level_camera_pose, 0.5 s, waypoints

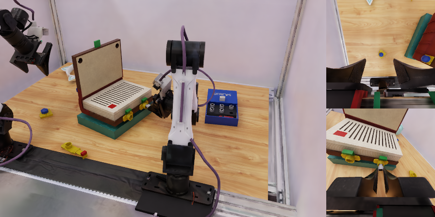R -46 551 928, -81 10 58, 54 -27 80, 16. L -484 438 1008, 18 82 55, 95 0 -31, 89. Camera 623, 0 52 86, 100 0 0
R489638482419510558554473580016 L379609502518582555595500469089

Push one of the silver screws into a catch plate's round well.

R488639483420510559555474580000 L379609502518582555595500469090
